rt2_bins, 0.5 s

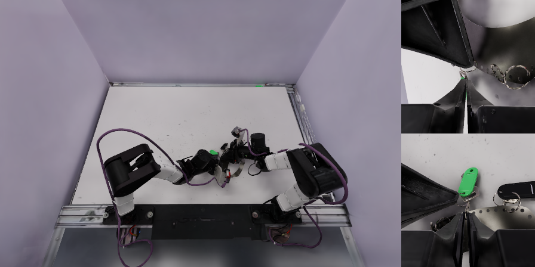R 259 -104 32, 36 82 -44, 69 -55 -47, 2. L 253 -70 34, 42 -74 -52, -63 17 -76, 3. Camera -110 11 854, 52 -1 -86, -1 -100 0

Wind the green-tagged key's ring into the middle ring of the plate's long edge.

0 127 129 128 128 127 128 255 127 129 127 129 130 127 255
